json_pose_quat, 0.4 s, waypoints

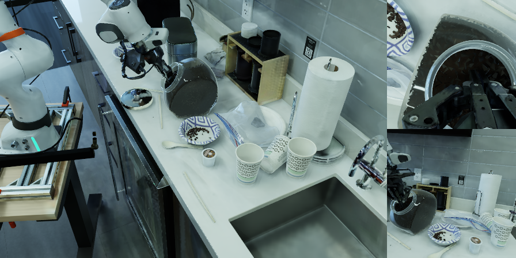R 498 103 137, 44 5 -89, -46 87 -17, 5. Camera 506 -1091 921, 5 76 -65, 100 -6 0
{"arm": {"position": [0.498, 0.103, 0.137], "rotation": [0.227, -0.250, 0.941, -0.032], "gripper": 0.005}}

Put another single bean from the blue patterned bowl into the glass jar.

{"arm": {"position": [0.498, 0.104, 0.136], "rotation": [0.224, -0.251, 0.941, -0.028], "gripper": 0.000}}
